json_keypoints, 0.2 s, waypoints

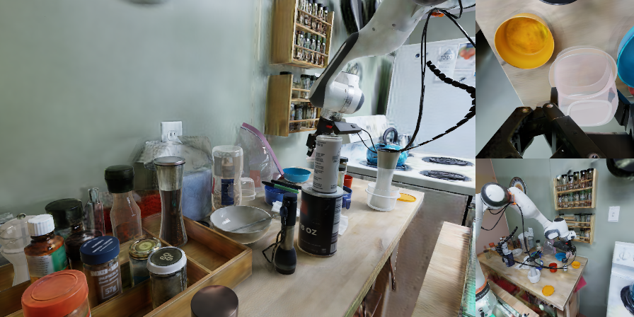R 612 -278 104, 36 -7 -93, 21 98 1, 56. Camera 110 721 313, 68 -70 -22, -72 -70 2
{"arm": {"points": [569.4, -270.6, 215.4, 604.2, -315.7, 103.1, 620.5, -241.2, 104.2]}}

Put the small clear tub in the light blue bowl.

{"arm": {"points": [572.2, -226.1, 226.8, 609.7, -261.4, 115.3, 621.7, -209.6, 115.6]}}
